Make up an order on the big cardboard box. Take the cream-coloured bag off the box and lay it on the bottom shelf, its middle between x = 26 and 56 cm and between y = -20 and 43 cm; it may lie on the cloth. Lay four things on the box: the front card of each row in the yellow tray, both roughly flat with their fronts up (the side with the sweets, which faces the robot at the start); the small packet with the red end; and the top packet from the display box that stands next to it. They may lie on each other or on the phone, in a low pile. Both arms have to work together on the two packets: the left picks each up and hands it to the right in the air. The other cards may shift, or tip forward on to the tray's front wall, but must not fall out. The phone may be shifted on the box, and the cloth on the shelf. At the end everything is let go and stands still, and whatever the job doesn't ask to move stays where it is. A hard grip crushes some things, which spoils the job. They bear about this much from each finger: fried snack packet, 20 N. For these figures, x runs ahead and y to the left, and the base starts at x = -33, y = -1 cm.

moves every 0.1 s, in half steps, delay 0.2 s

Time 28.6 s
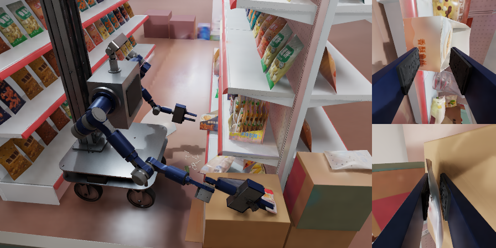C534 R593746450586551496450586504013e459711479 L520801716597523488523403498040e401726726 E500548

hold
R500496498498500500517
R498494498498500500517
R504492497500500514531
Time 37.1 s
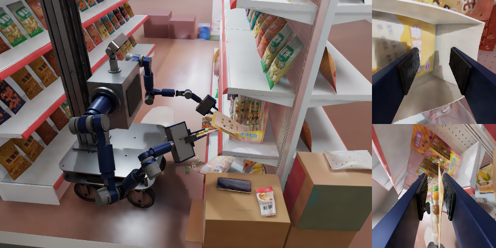C534 R521684495580513558521585452019e421732459 L568791710581557489557418494040e434740705 E500548

R520590394518546528490 L482506501
R520590396518546526490 L476504504
R533588412520544523490 L474504504
R546588430521544519490 L476502502
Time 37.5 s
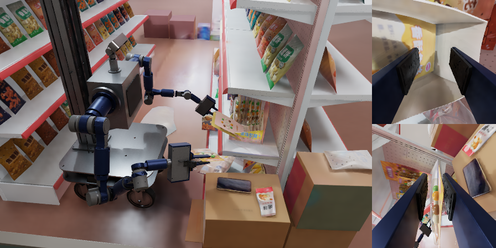C534 R525703472592524531488592464019e412738465 L566791710582557489556418493040e432740705 E500548

R567584461523540515490 L486502500
R585582485524538510490 L494504501
R589574500521532507490
R587568511521528505490
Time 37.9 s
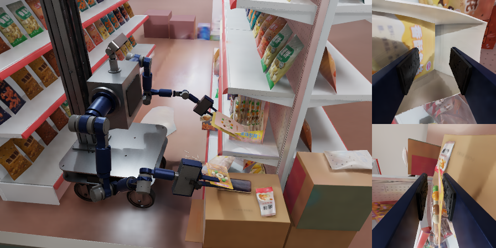C534 R538722461594532506469594486019e414742479 L563791711581557489556418493040e429740705 E500548

R563554512514518502490
R541546514506510501490
R526542512
R519538507
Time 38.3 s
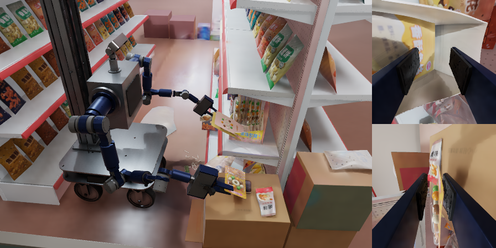C534 R552734463594535495465594500019e421741493 L563791711581557489557418493040e429740705 E500548

R509520503
R502506502
hold
hold
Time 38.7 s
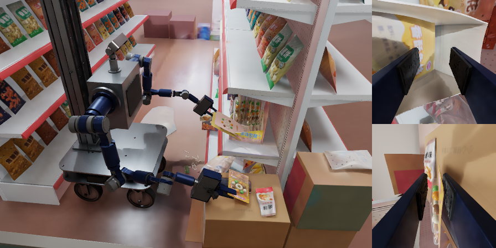C534 R554739464594535495465594501019e422741495 L563791711581557489557418493040e429740705 E500548

R500500502502500500517 L498482500
R500500502500500500517 L496462501
R504510501500500516515 L486462500
R508520501503500532508 L476468502502502498500
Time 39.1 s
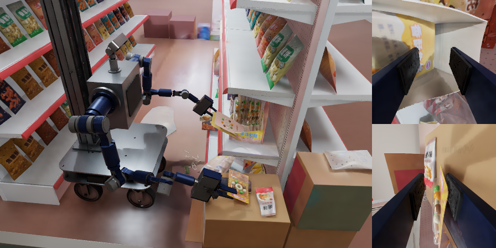C534 R554739464594535495465594501035e424740495 L562788710581558488557418493040e427740706 E500548

R504518501502500540512 L444486505501502494500
R494520499503500544510 L414500505498500490500
R466498503499498522500 L386510510498500486492
R443480509496494501500 L372512510498500484492
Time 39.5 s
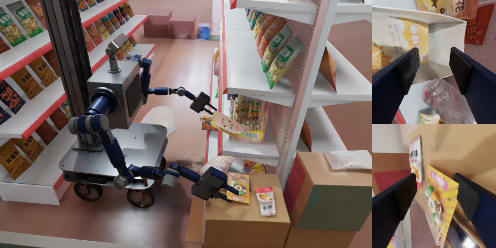C534 R554744464580560496440580503052e432737494 L551784711583554488553416493040e415738708 E500548

R440456530483476484500 L378514511498500488494
R448428543469462472500 L394510508500500488500
R453414550465456467500 L424508506499500492500
R453414550464454465500 L446508504499500496500
